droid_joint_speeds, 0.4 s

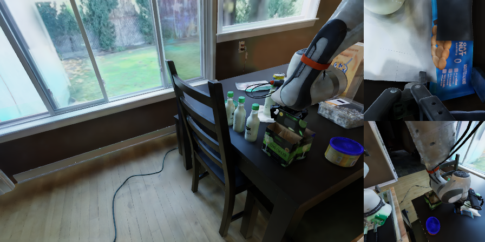R joints -23 33 -6 -127 -17 174 -143, 518 -285 11, 16 -18 -97, -76 -65 0, 53. Camera 105 394 494, 77 -33 -54, -44 -89 -8

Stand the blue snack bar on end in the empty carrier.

[0.01, -0.02, -0.01, -0.01, -0.01, 0.00, 0.01, 0.72]
